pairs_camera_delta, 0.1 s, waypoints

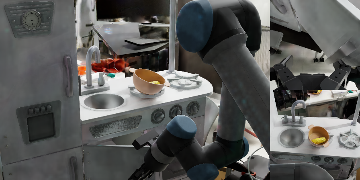R 14 290 1341, -42 66 63, 65 -27 71, 85. Camera 835, 0 -93 -36

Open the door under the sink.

position x=-7 y=+5 z=-19 rotation rx=+0.1 ry=+5.7 rz=+1.7 grip=+1
